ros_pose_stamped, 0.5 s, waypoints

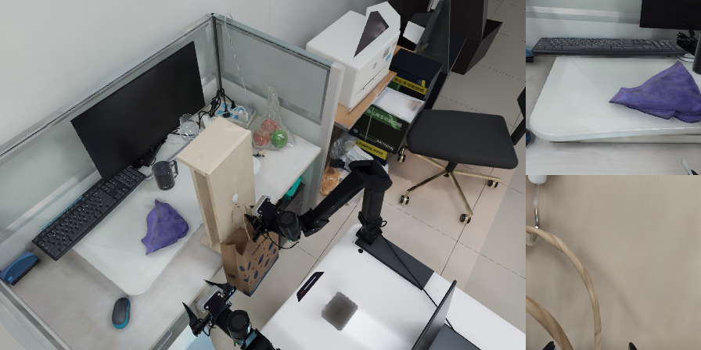R 328 -9 190, 97 13 -20, 15 -98 10, 31. L 244 309 196, 100 3 -6, 4 -100 3, 88. Camera -175 509 1330, 40 -46 -79, -75 -67 1
right_pose: {position: {x: 0.3279, y: -0.0090, z: 0.1899}, orientation: {x: -0.769, y: -0.090, z: -0.632, w: 0.009}}
right_gripper: {position: 0.0310}
left_pose: {position: {x: 0.2440, y: 0.3094, z: 0.1958}, orientation: {x: -0.727, y: -0.023, z: -0.686, w: 0.001}}
left_gripper: {position: 0.0878}

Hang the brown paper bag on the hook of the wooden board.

right_pose: {position: {x: 0.2646, y: -0.0173, z: 0.2091}, orientation: {x: -0.771, y: -0.087, z: -0.631, w: 0.008}}
right_gripper: {position: 0.0523}
